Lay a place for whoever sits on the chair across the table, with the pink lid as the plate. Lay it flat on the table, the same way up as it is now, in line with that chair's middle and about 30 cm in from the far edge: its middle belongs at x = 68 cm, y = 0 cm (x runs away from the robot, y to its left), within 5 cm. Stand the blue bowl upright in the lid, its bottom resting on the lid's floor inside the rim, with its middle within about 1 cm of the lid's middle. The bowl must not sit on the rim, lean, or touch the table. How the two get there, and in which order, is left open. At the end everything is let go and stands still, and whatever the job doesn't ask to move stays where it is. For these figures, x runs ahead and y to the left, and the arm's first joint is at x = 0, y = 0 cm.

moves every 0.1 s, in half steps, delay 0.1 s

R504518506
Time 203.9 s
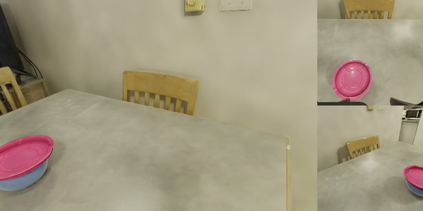C526 R405540331539564566587499451074

R509536512
R515574522500500500487
R522610529499500502487
R527634537499502502487
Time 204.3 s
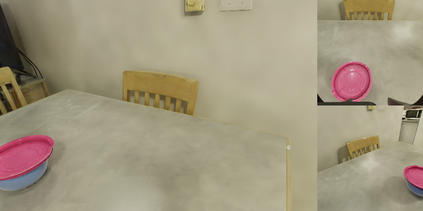C526 R406545333539563567587499451060

R532640547502502501495
R538624549505502498486
R539608552510502497500
R535574544510502495492
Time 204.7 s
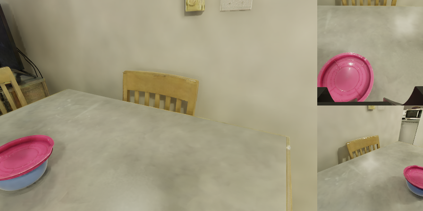C526 R409568338537567564587499451043

R530554536513502494500
R517528523510502495500
R511516510508502496500
R506510502
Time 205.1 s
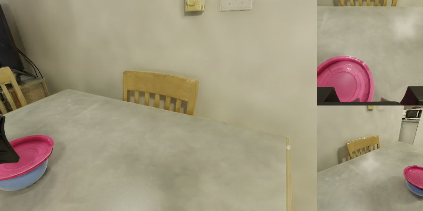C526 R413576343539563567587499450039

R503516497
R498520493
R497524490496500505500
R497522490494500504500
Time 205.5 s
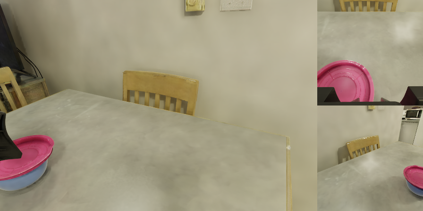C526 R413575345540561568587499450039

R499518491
R498510495
R497504497
hold
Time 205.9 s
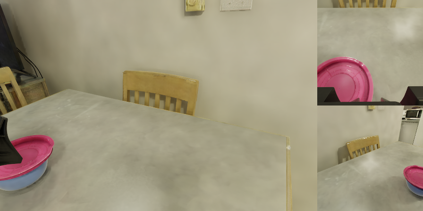C526 R413577343540563567586499450039

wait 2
R509510512
R517520523
R526536535500502500500
R535536546
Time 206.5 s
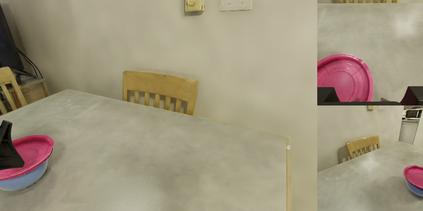C526 R414582344538566565586499450039

R533518546511502493500
R528502540513502492500
R522486533514502490500
R515490524511500493500
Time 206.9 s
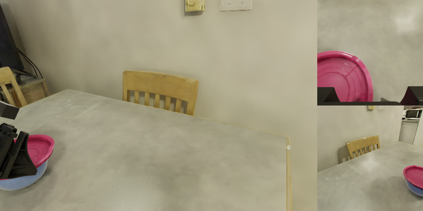C526 R416589347538567564586499449039

R510492519508500494500
R508492513506500496500
R507492511
R506494508
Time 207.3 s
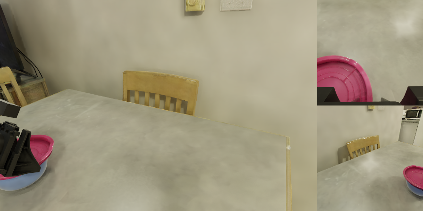C526 R417589349539564566586499449039

R506494508
R506494508
R504494508
R504494506
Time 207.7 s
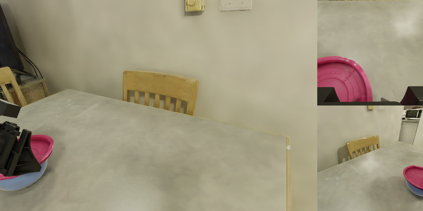C526 R418589349540564566586499449039

R502494505
R501494504
R501496503
R501496503
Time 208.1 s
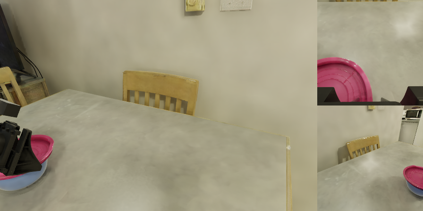C526 R418589349540563566586499449039

R501496503
R501496503
R501496503
R501496503
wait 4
R498500499500500500461
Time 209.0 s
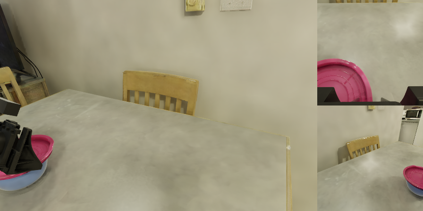C526 R418588350540563567586499449039

R498502499500500500461
R498500499500500500475
R501502498500500500492
R501502498500500500492
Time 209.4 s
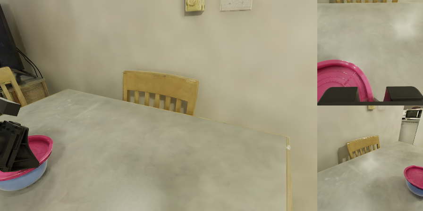C526 R418588350540563567586499449008

R500502500500500500492
R498490499
R498478499
R500462500
R500448500
R500444500
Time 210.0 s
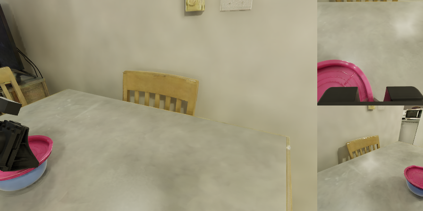C526 R418587350539564566586499449008

R501448498
R499466496
R498480495
R496484494
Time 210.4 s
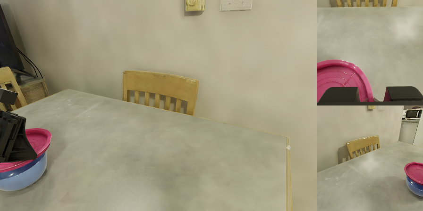C526 R418582350540563567586499449008

R497482497
R500480500
R500480500
R502480501
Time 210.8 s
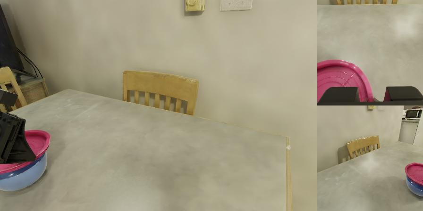C526 R418583349539564566586499449008

R501484503
R501490503
hold
hold
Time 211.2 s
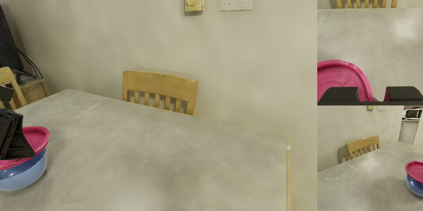C526 R418580350540563567586499449008

hold
R518504515499502502492
R535504532499504502492
R568508565500508500492
R593522580497512501492
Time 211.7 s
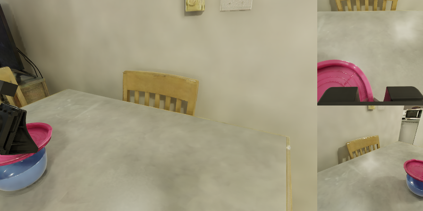C526 R421578354541561568586499449008

R608534589494516504492
R615538589494518504492
R615550588494518504492
R612566584494518506492
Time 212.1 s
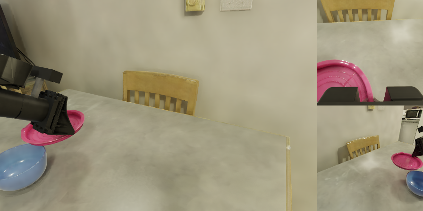C526 R438578371545560566583499444008

R606596578491518507492
R599624569488518509492
R577638551488516509492
R562642535488514509492
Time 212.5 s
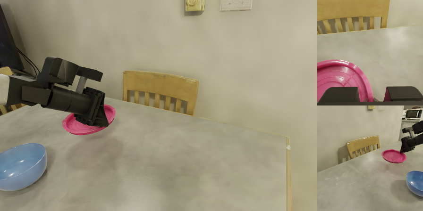C526 R457586389550558564579500439008

R535624510488512509492
R520602497491510507492
R509568486494508506492
R508544490497506503492
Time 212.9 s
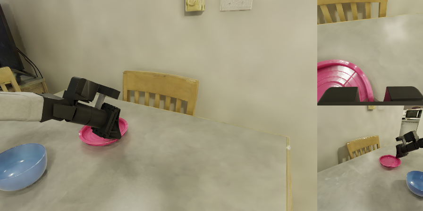C526 R462601393550562560577499436008

R510532491497504501526
R510532491497504501526
R510532491497504501524
R510532491
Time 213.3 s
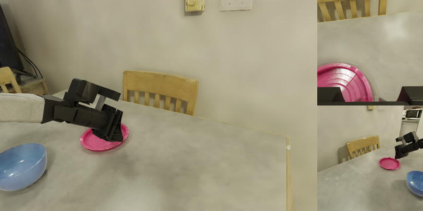C526 R462602392550563560577500436033

R507532492
R505530493
R499524496
R498512499
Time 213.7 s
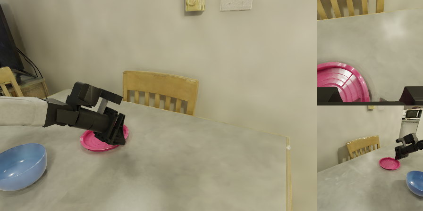C526 R463605391551563558575499434035

hold
R499494502
R499494502
R499494502
R499494502
R499494502
R499494502
R499494502
R499494502
R499496502
R499494502
R499496502
R499476502503500497500
R499454502506500496500
R496416499509500493500
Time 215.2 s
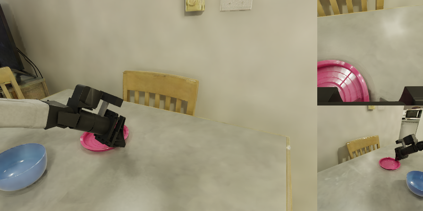C526 R463606391551564558575499434035

R495378496512500489500
R470356477514496490500
R447352458516494491500
R417378435514488496500
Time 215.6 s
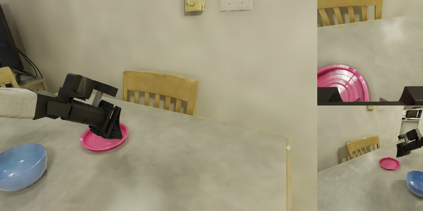C526 R461594388553561560575499434035

R404404430513484500500
R391436430511482504500
R381456428511480506500
R376474424511478506500
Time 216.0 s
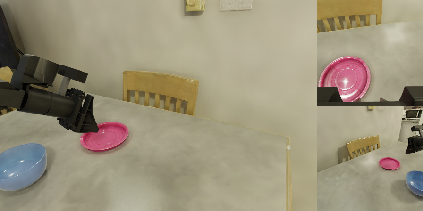C526 R447579374550558564578502437035

R374482424511478506500
R378494425513478507500
R380502426513478507500
R387510430513480507505
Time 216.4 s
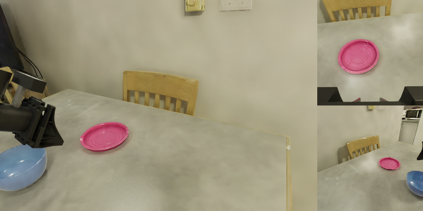C526 R428579359542559569583506444035

R394512435513480507505
R417508454511484504500
R435504468511486504500
R462498489509490503500
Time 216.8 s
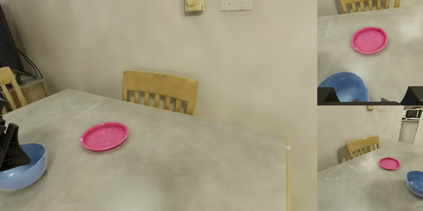C526 R413581347535558574586510450039

R475498498508492503500
R485498501504494501500
R485500499
R484504497
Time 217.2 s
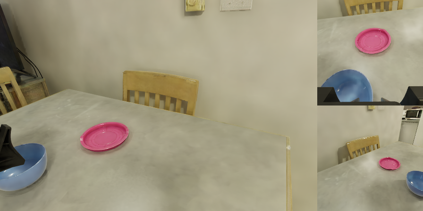C526 R411581347534555576587512452039

R484504497
R487504495
R491502497
R494500498
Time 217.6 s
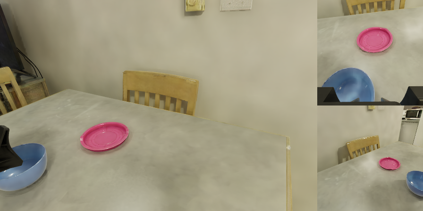C526 R409581347533555577588512454039

hold
hold
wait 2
R512514515
R523526530
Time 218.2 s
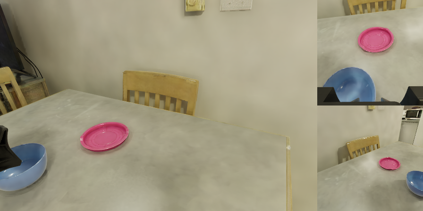C526 R409581347532555577588513454039

R528550540500502500500
R533564544
R528554535
R523538530506502496500
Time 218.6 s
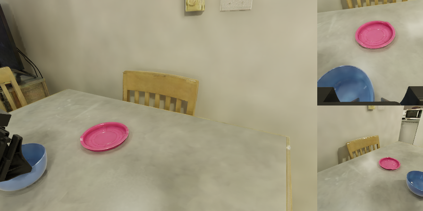C526 R411591350531558575588513454039

R521516524508502494500
R517510519508502496500
R511508510
R509510505
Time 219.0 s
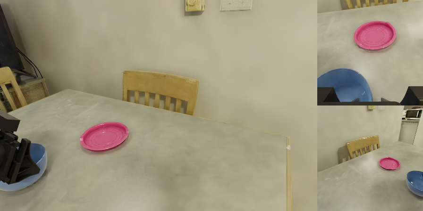C526 R413593353532555577588513454039

R506512502
R504516499
R504516499
R503514499
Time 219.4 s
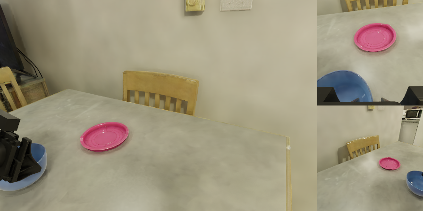C526 R413594353532554578588513454039

R503508499
hold
hold
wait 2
R501498503500500500460
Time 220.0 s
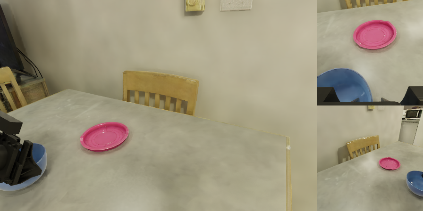C526 R413595353532556577588513454039

R501498503500500500460
R501498503500500500474
R501498503500500500495
hold
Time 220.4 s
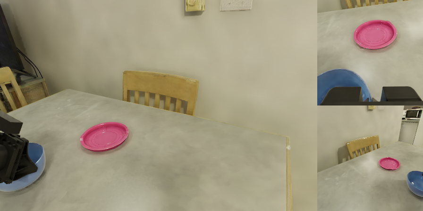C526 R413595353531556577588514454004

hold
hold
R509476505
R514456509
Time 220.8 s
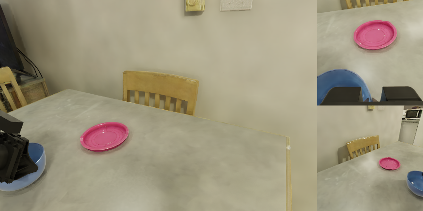C526 R413595353531556577588514454004

R543432534501508498496
R567418551501512496496
R599434573503522497496
R616472581498530499496
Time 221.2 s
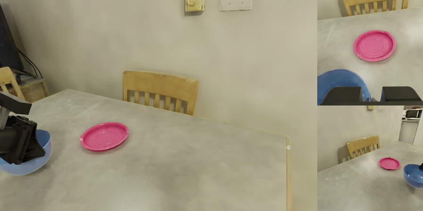C526 R420584362534553578587513453004

R614518572492534506496
R606538561488534511496
R581530541490528509496
R564512529494524506496
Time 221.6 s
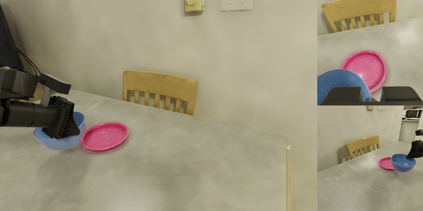C526 R438584378544553572580513442004

R537500509497518503496
R520500498497512501496
R508504490497508503496
R503508491497506503496
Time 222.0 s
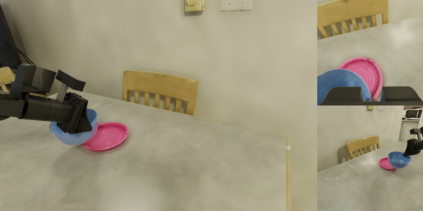C526 R444584381548554569576513436004

R505504493
R506502496
R506500496
R505500498
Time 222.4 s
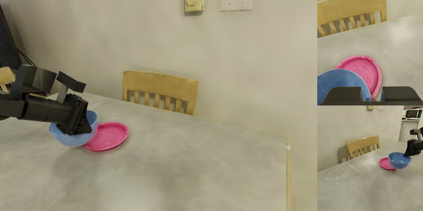C526 R444584380549556567575513435004

R504500499
hold
hold
hold
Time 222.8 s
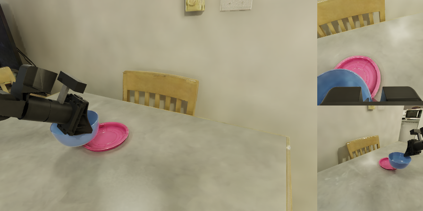C526 R444585380549556567574513434004

hold
R511500512
R522500523
R542502543
R553506553
R558514559
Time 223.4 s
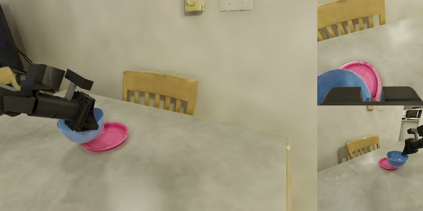C526 R450584386550554567574513434004

R552524557
R533542537494496504496
R516558521492496506496
R497562503492496506496
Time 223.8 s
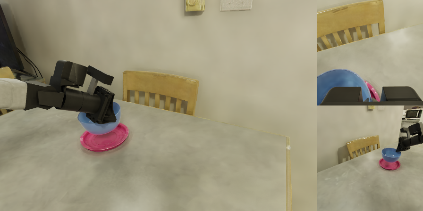C526 R460586395552552567573514433004

R491556501492496504496
R491534501497496503496
R493516502
R493508502
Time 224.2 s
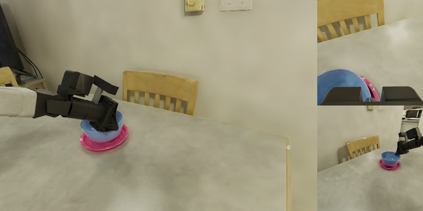C526 R460593395551556565572513432004

R493506502
R493506502
R492506504
R493506502
R495506502
R495504502
R497498503
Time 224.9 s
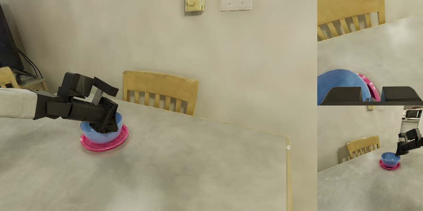C526 R460594395550556566573514433004

hold
hold
hold
R499498502498498499530
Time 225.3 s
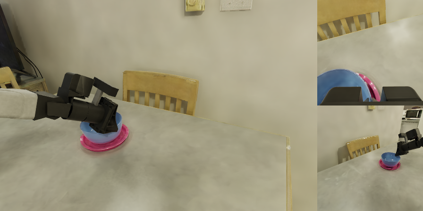C526 R460594395550556566573514433004

R500498500500498500530
R500498500500500500526
hold
hold
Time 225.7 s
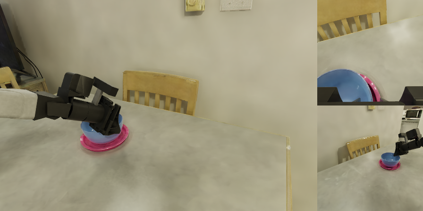C526 R459594396550556567574514434035

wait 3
R501480498501500498500
R500460500503500497500
R499428497507500492500
R497394497512500489500
R480370472512500489516
R467358450514500490516
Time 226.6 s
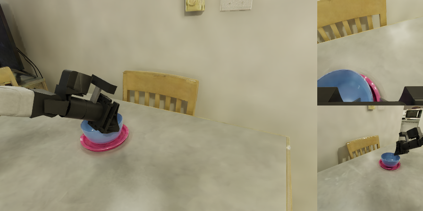C526 R459590395550555567574514434038

R454372433512500491525
R453392430510500491514
R462422446509500493516
R470448458506500496505
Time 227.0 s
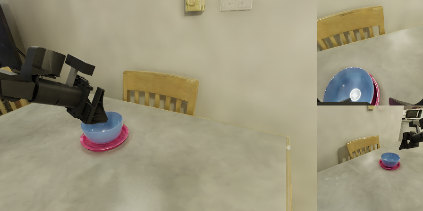C526 R451573384551551569574514435069

R485470478503500497505
R491484488
R498486495
R498486495
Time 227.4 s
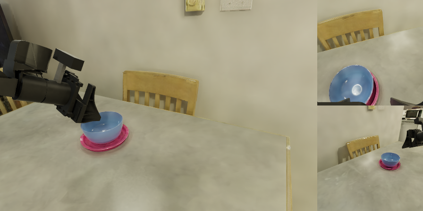C526 R449569381552550570574514435074

R498486495
R497486497
R499484497
R501482498
R501486498
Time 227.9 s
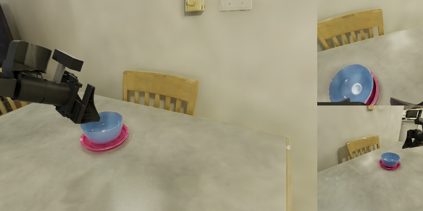C526 R448569380552550570574514435074

R500492500
hold
R500506500
R501508498
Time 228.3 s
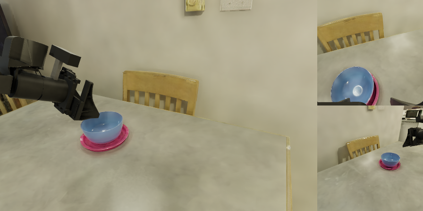C526 R448567380552548570575514435074

R500508500
R500506500
R500506500
R501506498
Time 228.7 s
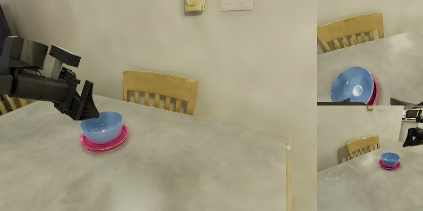C526 R448567380552548570575514435074

R500506500
R500506500
R500506500
R501506498
